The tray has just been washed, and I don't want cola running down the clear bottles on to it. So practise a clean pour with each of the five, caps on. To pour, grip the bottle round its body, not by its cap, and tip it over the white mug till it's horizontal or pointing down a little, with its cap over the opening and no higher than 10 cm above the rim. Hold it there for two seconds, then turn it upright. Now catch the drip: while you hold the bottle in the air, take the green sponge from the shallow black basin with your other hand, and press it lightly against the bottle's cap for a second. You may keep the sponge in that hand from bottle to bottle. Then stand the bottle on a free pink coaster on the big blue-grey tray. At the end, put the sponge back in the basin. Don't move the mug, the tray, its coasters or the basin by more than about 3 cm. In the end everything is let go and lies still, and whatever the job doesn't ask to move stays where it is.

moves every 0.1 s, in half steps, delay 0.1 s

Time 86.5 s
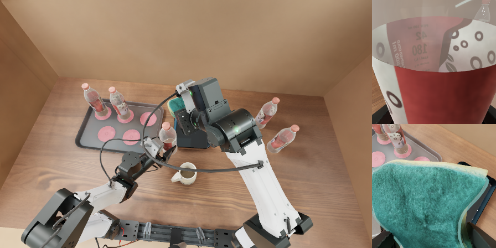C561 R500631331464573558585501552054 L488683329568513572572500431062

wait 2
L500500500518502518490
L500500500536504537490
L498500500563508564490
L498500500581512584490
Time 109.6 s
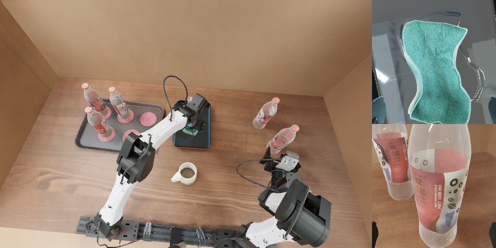C561 R607699325532519593594501467095 L509712365509593537597500476091

R506502499
R504502498
R504502498
hold
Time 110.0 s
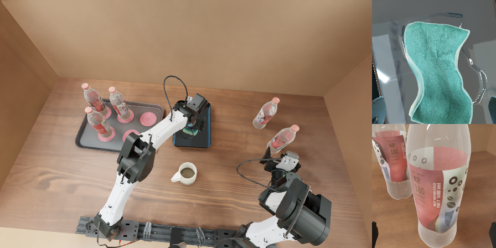C561 R607699326532519593594501467095 L509712365508592537597501476091

hold
hold
R508504521
R516510541
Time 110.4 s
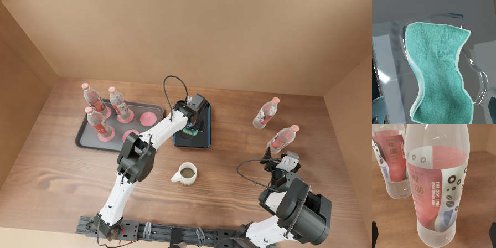C561 R608699326532519593594501467095 L509712365508592537597501477091

R514508537
R510510537
R504510538
R502512540
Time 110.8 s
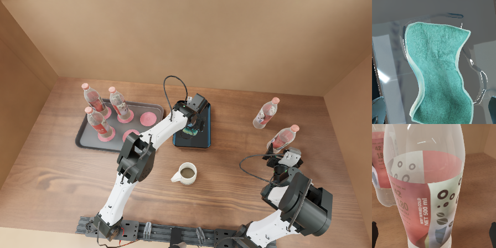C561 R612700332534518592594500466095 L509712365508592537597501477091

R499514534
R497512528
R496512524
R496510522
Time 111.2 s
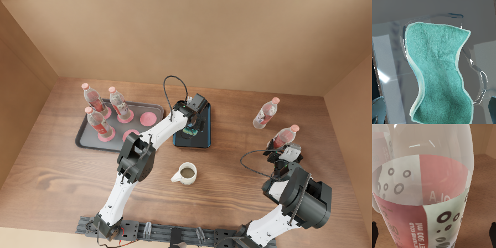C561 R614701336534518592594500466095 L509712365508592537597501477091

R494512523
R494512523
R492512519
R491510515
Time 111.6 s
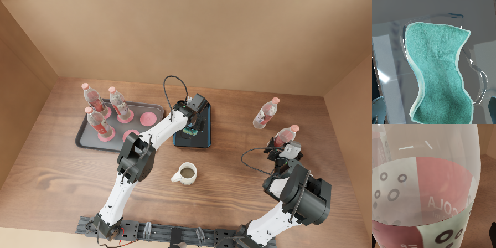C561 R615702339534518592594500465095 L509712365508592537597501477091

R489508511
R487508507
R487508507
R487508507
R487508507
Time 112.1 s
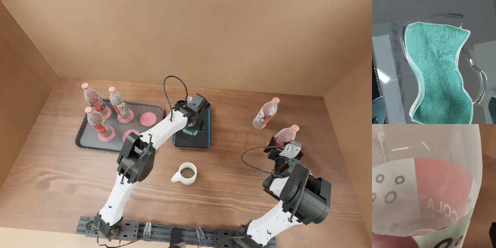C561 R615702339534519592594501466095 L509712365508592537597501477091

R490506505
R494504503
hold
hold
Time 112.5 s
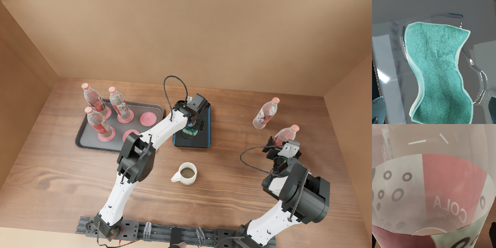C561 R614702340533519592594501466095 L509712365508592537597501477091

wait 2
R500500500500500500460
R500500500500500500460
R500500500500500500474
R500500500500500500487
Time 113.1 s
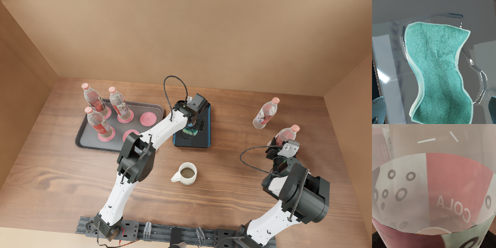C561 R614703340533520592594501466062 L509712365508592537597501477091

R500500500500500500488
R500500500500500500488
R500476500
R500452500
R492428497502496500490
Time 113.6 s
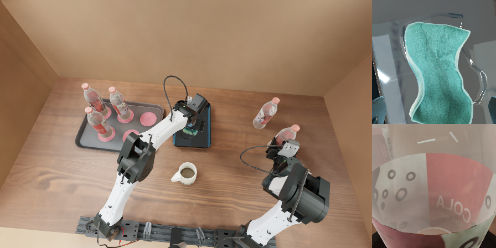C561 R614702340532523592594502466062 L509712365508592537597501477091

R485406495508494495490
R465392495513488493490
R447388495515482490490
R423410494513474493490
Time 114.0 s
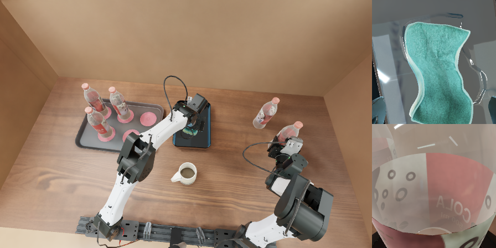C561 R611693340530524592595503468062 L509712365508592537597501477091

R406436487510468495490
R408460483508468495490
R404468482508468495490
R400470482508466495490
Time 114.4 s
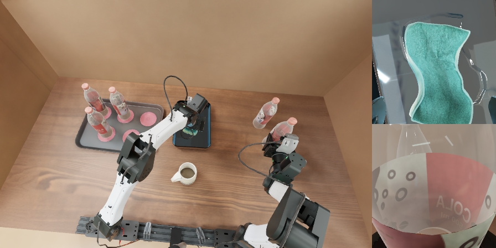C561 R599687339518522596598504481062 L509712365508592537597501477091

R394470481508464495490
R418472482507470493490
R420474480507470493490
R413476479505470493490
